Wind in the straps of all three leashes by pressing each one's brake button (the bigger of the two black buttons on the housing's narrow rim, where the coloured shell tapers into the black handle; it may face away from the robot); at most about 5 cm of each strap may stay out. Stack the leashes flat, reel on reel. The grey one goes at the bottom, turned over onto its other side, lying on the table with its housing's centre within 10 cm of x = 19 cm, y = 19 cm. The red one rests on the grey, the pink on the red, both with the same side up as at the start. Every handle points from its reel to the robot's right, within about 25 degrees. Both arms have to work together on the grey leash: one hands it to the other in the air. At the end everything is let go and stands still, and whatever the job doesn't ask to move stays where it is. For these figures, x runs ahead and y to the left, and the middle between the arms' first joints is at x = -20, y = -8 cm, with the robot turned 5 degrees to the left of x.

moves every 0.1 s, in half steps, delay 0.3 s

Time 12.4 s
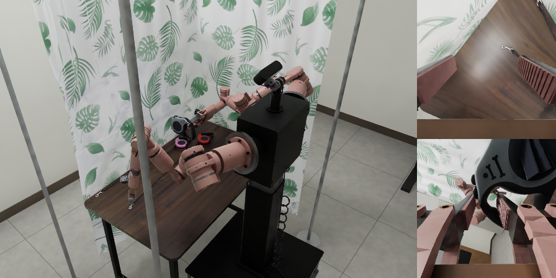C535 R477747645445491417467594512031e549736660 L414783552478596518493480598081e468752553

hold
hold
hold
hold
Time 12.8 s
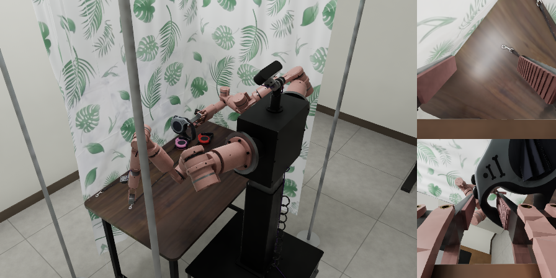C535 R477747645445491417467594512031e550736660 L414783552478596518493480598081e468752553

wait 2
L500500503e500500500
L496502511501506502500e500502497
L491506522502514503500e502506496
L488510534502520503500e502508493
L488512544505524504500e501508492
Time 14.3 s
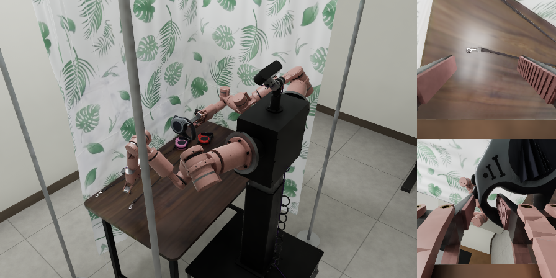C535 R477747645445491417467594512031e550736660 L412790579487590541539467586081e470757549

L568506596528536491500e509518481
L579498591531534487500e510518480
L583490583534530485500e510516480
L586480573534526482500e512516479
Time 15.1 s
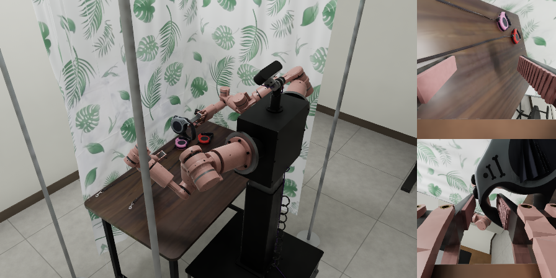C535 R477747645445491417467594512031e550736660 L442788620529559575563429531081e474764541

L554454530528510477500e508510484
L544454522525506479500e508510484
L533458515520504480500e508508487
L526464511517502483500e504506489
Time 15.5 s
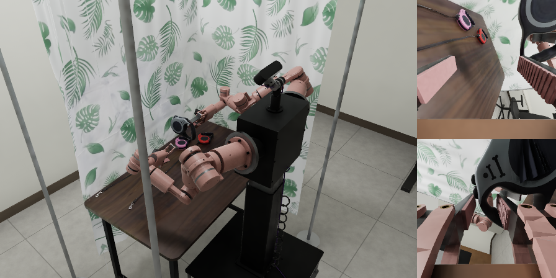C535 R477747645445491417467594512031e550736660 L457778630546532583552415504081e476767537

L516472508515502487500e506506491
L511480504510502490500e501502494
L506488501505500494500e502502496
L503496500e502502499
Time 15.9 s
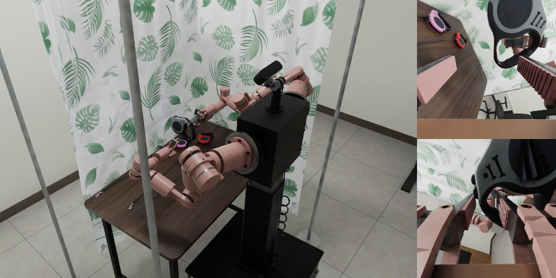C535 R477747645445491417467594512031e550736660 L464769633551512585540409489081e477769534

hold
hold
hold
hold
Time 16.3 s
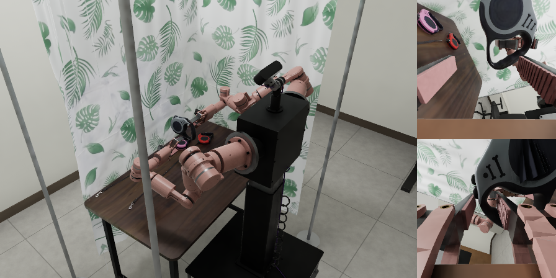C535 R477747645445491417467594512031e550736660 L464767634552507585536408486081e477769534

L503496510497504500460
L503490520496506501460
L502492516498504501463
L507498517500500500483
L511502519
L514500519
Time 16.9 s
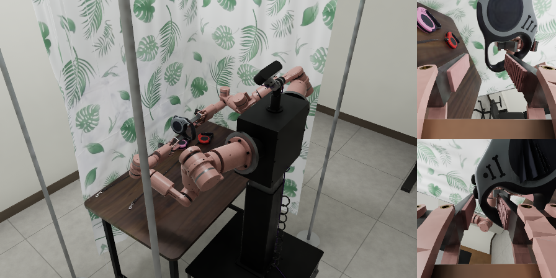C535 R477747645445491417467594512031e550736660 L465766636554508584536408486044e476768535

L513500518e496502498
L512502516e494502495
L509504513
L507502510
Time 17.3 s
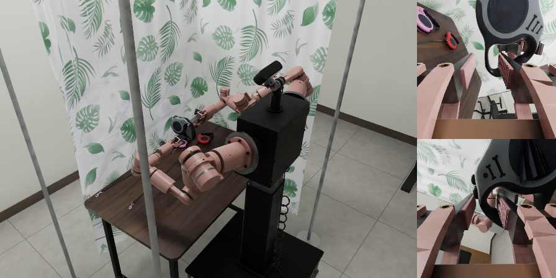C535 R477747645445491417467594512031e550736660 L467766640554508584536408486034e476767537

L507500510
L508500511
L507500510
L506502508e490502493
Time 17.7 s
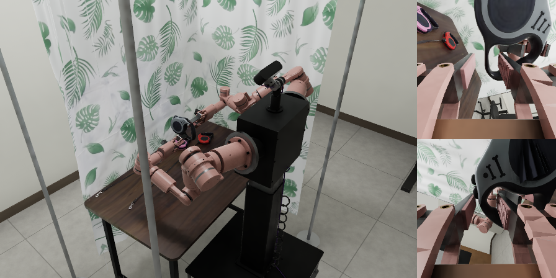C535 R477747645445491417467594512031e550736660 L469766643554509584535407487034e476768537

L504502509e487504489
L506504505
L506500505
L505500506
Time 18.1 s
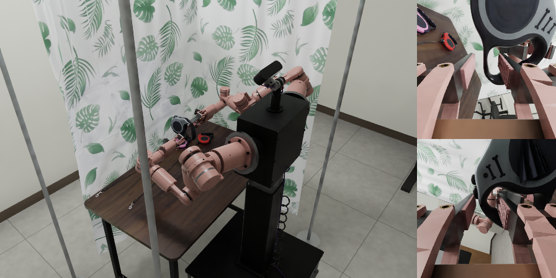C535 R477747645445491417467594512031e550736660 L470766645553508584536408486034e476768537

L505500506
L504500505
L502500503e487502492
L502502503e486504491
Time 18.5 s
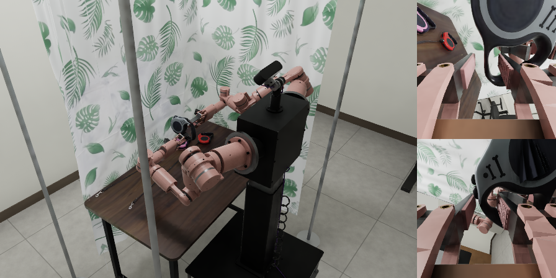C535 R477747645445491417467594512031e550736660 L471767646554508584536408486034e476768536

L502504503
L504500505
L502500503
L502500503
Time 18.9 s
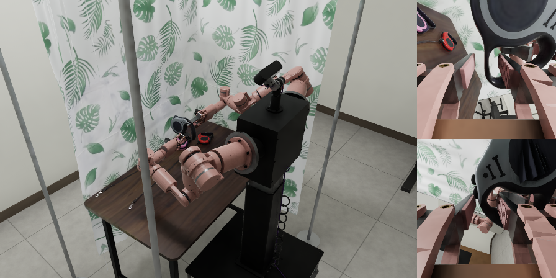C535 R477747645445491417467594512031e550736660 L472767648554509584536408487034e475768536

L504500505
L504500505e488502494
L502500503e487502492
L501504502
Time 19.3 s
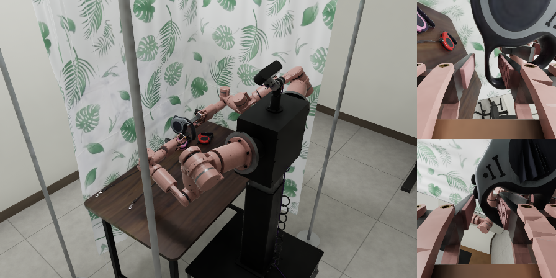C535 R477747645445491417467594512031e550736660 L472767648554509584536408487034e475768536

L502500503
hold
hold
hold
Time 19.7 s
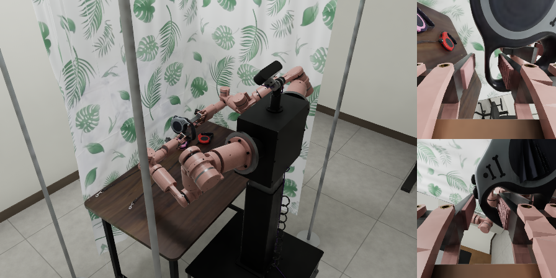C535 R477747645445491417467594512031e550736660 L473767649554509584536408487034e474768535

hold
L500500500500500500466
L500500500500500500466
L500500500500500500479
L500500500499500498492
L500500500500500500492
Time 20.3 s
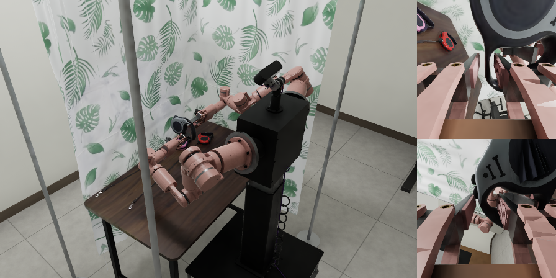C535 R477747645445491417467594512031e550736660 L473767649554509584536408487015e474768535

L500500500500500500492
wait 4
R500500500500500500514
R502500499500500500512
R500500500499500498510
hold
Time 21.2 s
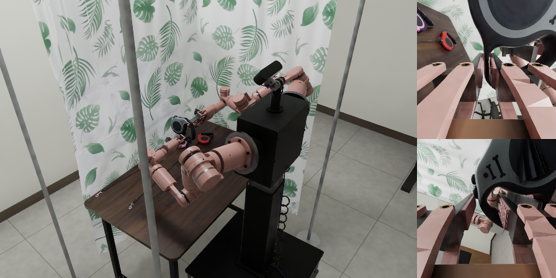C535 R477747645444491417467594512031e550736660 L473767649554509584536408487009e474768535

hold
hold
hold
R506500508 L494500492
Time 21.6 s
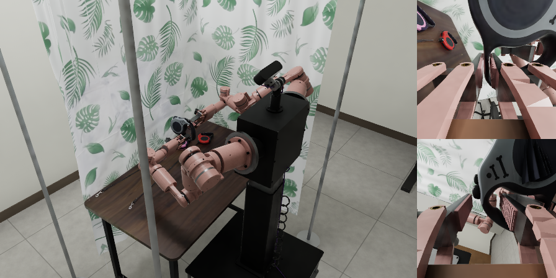C535 R477747645444491417467593512041e549736660 L473768649554509584535407488009e474768535

R512502516 L488498484
R510502517 L488498484
R509502516e488478511 L491500484
R508502514e484472512 L492500486
R506496511 L493500490
R504488509 L494488492
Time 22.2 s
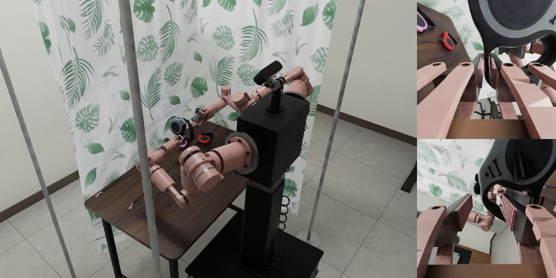C535 R479748648445491417467594512041e549736661 L471767647554509584536407487009e473769534

R504480509 L494476492
R504476509e485464503 L494474492
R506476508e484458505 L494474492
R503476508 L495480494
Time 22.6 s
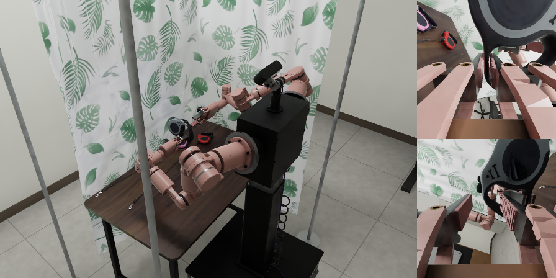C535 R480746650445491417467594512041e547732663 L470765644554509584535407487009e472769532

R501490504 L498492497
hold
hold
hold
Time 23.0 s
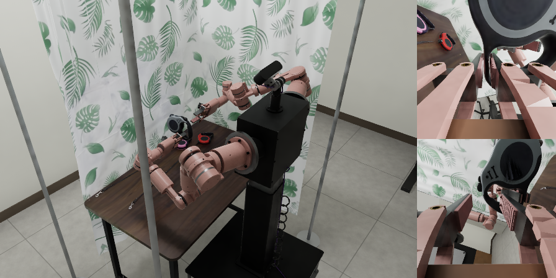C535 R481742652444491417467593512041e545727664 L469761643554509584535407487009e471769532

hold
R498504501503500500500e499500498
R499520506513500501500e501504502
R502540513523500501500e503510508
R503558520532498499500e505514516
R504574529542494499500e507518522
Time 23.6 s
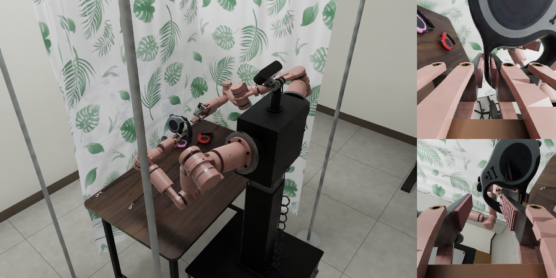C535 R481743652445493417467593514041e545727665 L469761642554509584535407487009e471769532

R511588539548490502500e507522527
R517602550556488501500e509524528
R522608563562484499500e511526529
R530610575563480498500e512526533
